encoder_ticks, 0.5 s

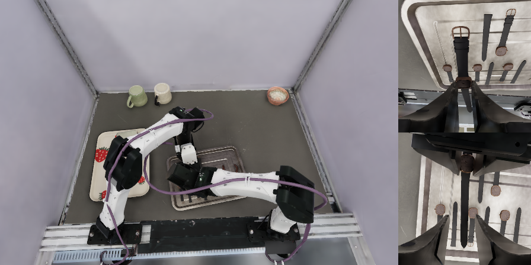R joints 69 96 64 -28 36 44, 206 22 106, 68 18 -71, 26 -97 1, 35. L joints -41 122 106 -75 0 -49, 276 35 99, -2 1 -100, 15 -99 -1, 19. Camera -105 -2 918, 53 -2 -85, -2 -100 1
2830,3142,2781,1730,2463,2547,35,1580,3433,3254,1192,2053,1487,19

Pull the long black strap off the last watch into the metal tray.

2831,3138,2773,1724,2462,2556,0,1582,3431,3258,1196,2049,1490,0
